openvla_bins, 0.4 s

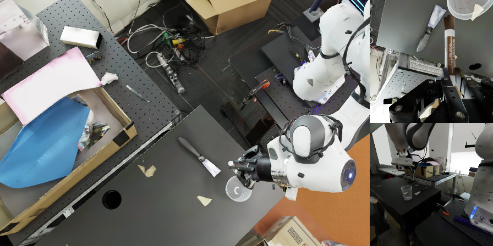R 159 135 887, -57 7 82, -33 89 -30, 16. Camera 1131, 0 -28 -96

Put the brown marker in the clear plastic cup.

132 141 125 135 115 126 1
